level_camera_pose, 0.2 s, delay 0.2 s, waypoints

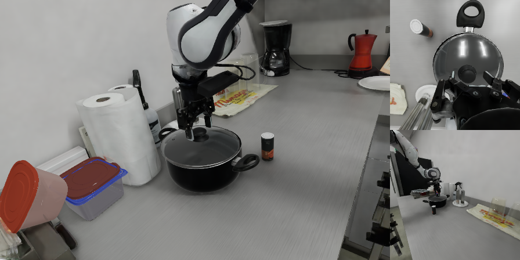R -29 333 632, 2 100 -2, -63 0 -77, 85. Camera 483, -6 45 89, 99 13 0
R493583408502600498437500423085

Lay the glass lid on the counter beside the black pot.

R492583409500600499437500422044
